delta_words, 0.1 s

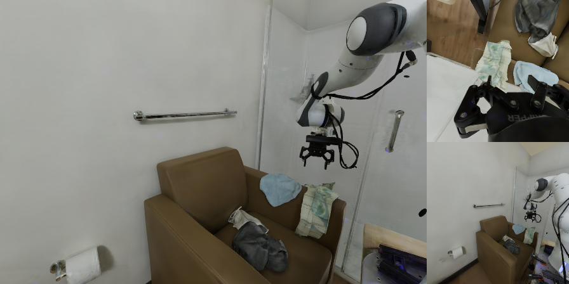R 524 317 829, -1 100 -1, -90 -1 44, 88. Camera 400, 0 21 98, 100 0 0

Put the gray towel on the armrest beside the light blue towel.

R left 73 down 3 near 51 tipaway 1 cw 1 tipright 1 open 1
